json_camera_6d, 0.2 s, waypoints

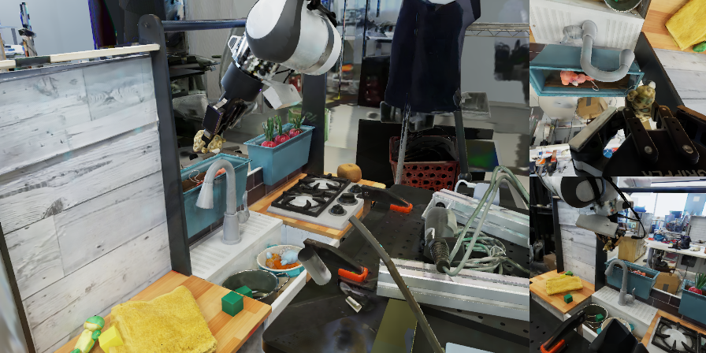R -112 -75 889, -51 77 39, -34 23 -91, 30. Camera 646, 0 -93 -37
{"arm": {"position": [-0.112, -0.075, 0.889], "rotation": [0.789, 0.598, -0.142, -0.341, 0.232, -0.911], "gripper": 0.030}}

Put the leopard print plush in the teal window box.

{"arm": {"position": [-0.128, -0.084, 0.923], "rotation": [0.762, 0.599, -0.245, -0.405, 0.146, -0.903], "gripper": 0.000}}
